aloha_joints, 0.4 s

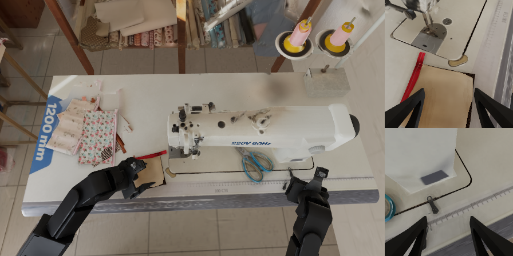R joints -19 44 -15 -87 -35 -5 73, 580 -574 40, 64 -25 -72, -36 -93 0, 58. L joints 44 -8 -37 88 45 -20 -72, 610 -64 45, 33 -67 -67, -90 -43 0, 66. Torso joints 160. Base. Camera 437 -185 827, 40 -3 -92, -2 -100 3
[0.772, -0.134, -0.644, 1.534, 0.786, -0.344, -1.254, 0.66, -0.338, 0.770, -0.269, -1.512, -0.605, -0.093, 1.281, 0.58, 0.160, 0.000, 0.000, 0.000]

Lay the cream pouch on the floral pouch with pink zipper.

[0.772, -0.134, -0.644, 1.534, 0.785, -0.344, -1.254, 0.68, -0.338, 0.770, -0.269, -1.512, -0.604, -0.093, 1.281, 0.58, 0.160, 0.011, 0.014, 0.000]
